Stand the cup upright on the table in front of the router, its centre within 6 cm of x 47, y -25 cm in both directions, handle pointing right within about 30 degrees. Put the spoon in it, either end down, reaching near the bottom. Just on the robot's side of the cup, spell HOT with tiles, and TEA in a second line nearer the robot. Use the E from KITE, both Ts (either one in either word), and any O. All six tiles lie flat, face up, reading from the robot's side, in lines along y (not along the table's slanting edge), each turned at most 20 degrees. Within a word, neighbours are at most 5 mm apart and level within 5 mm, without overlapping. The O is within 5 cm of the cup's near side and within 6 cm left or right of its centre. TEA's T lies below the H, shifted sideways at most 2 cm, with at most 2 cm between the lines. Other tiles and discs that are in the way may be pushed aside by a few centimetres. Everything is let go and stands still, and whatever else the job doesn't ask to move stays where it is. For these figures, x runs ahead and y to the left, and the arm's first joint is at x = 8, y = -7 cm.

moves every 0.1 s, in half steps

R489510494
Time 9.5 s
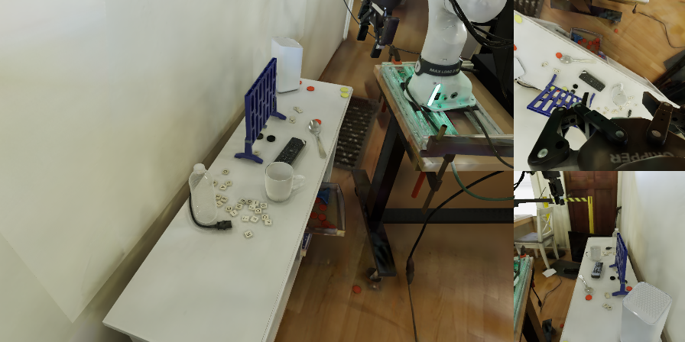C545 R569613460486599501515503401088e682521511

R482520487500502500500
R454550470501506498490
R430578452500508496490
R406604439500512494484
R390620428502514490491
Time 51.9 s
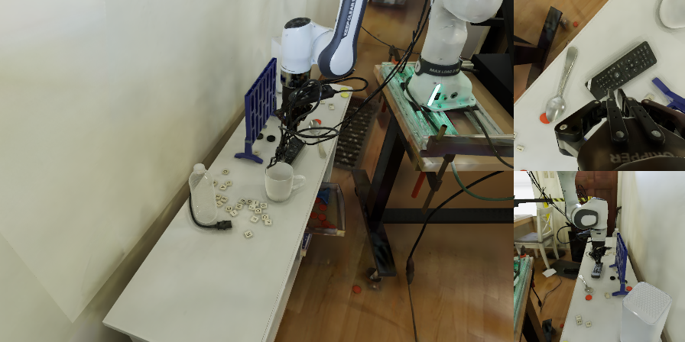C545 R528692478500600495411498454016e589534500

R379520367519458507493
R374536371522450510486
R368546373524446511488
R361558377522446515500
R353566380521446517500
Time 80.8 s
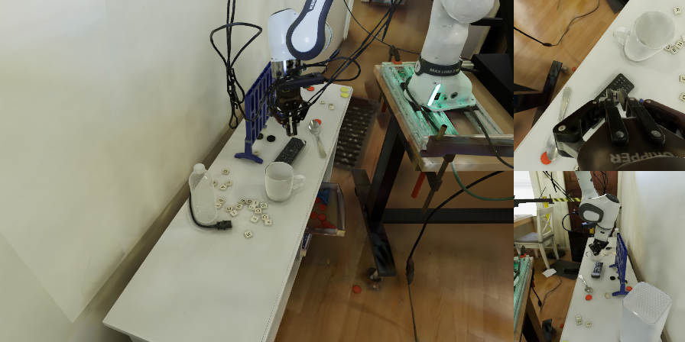C545 R530685470513592463405500468017e590532511

R621494666504422501490
R606508671504422501490
R596516675504422501490
R587522676504422501490
R582528674502422501490
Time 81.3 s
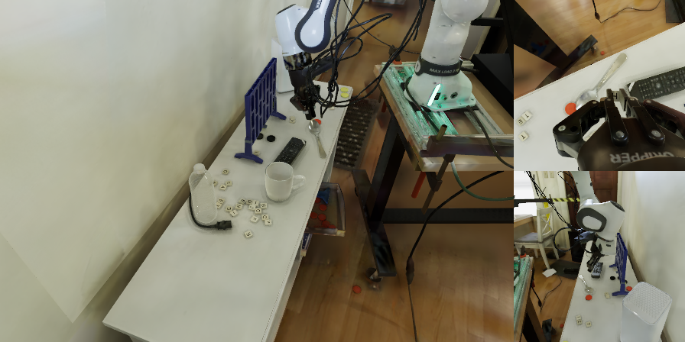C545 R549691501527593474432500427017e593531520

R576534672502422501490
R574538671502422501490
R571542673502424501490
R569542674502424501490
R555546654503434503490
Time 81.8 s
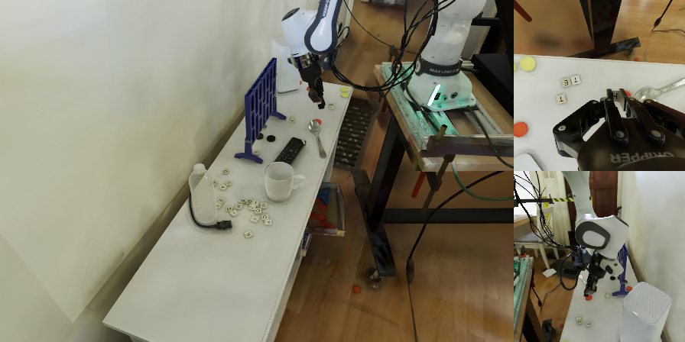C545 R564701532537592489474499403017e590536529

R544548632503442503490
R521544585503462503490
R503540548503478503490
R487522527503490503490
R480506520505494504490
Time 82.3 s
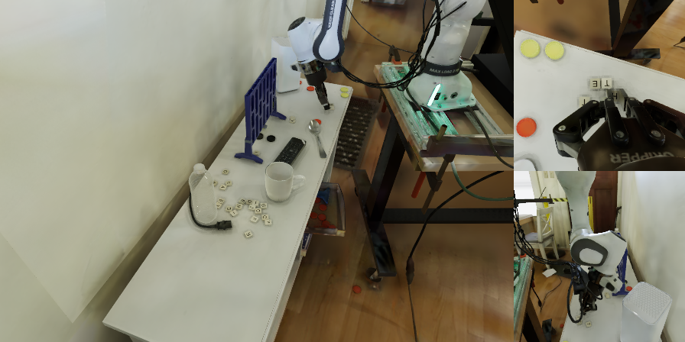C545 R571711542539592495493498400017e585542533

R479492522505496504490
R479486522507496505490
R481482523507496505490
R483482521507496505490
R487484518506498502490
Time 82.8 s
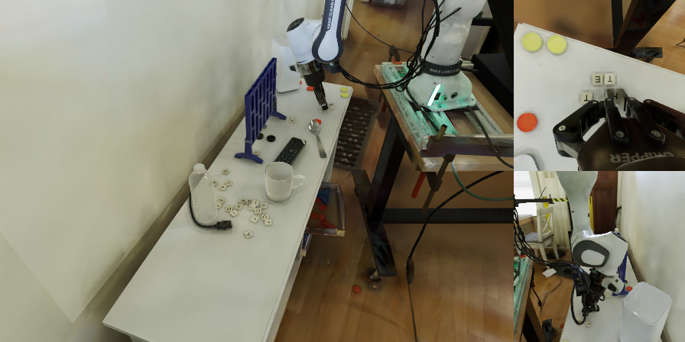C545 R569711544538593497495498400017e585543533

R491484512
R496486505
R500488500
R505492498
R510496497
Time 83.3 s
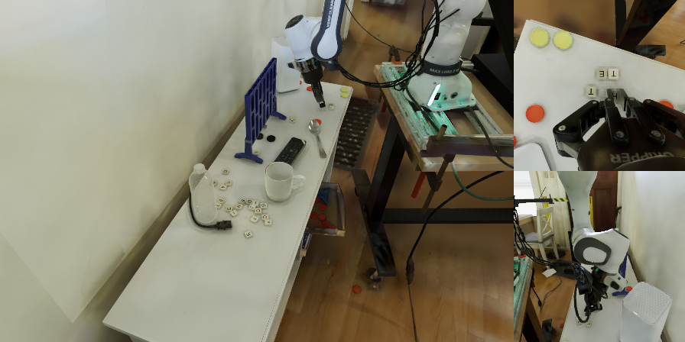C545 R567709545536593498496500400017e585542532

R511498498
R510498497
R507498498
hold
hold
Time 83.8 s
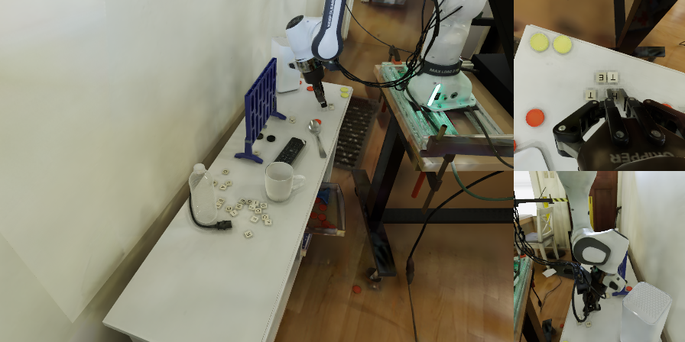C545 R568709545538593498495500400017e585542532

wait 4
R501506498
R503510499
R503514499
R500518500
R500520500
R497522501
R497522501
R497522501
